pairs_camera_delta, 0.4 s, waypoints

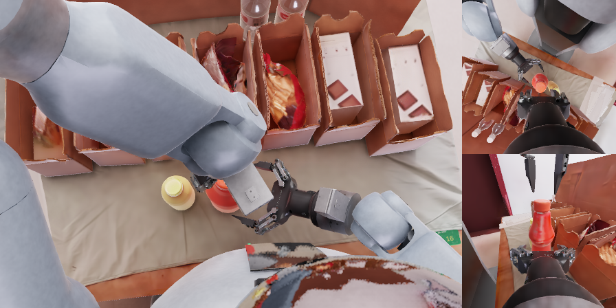R 16 73 1022, -81 -13 57, 28 -94 18, 103. L -12 32 867, 0 18 98, -85 52 -9, 63. Camera 1170, 0 -19 -98

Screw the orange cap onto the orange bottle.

R: position x=+40 y=+6 z=-33 rotation rx=+0.0 ry=-0.1 rz=+0.0 grip=+1 | L: position x=+2 y=-5 z=-41 rotation rx=-0.4 ry=+0.4 rz=-0.3 grip=+1
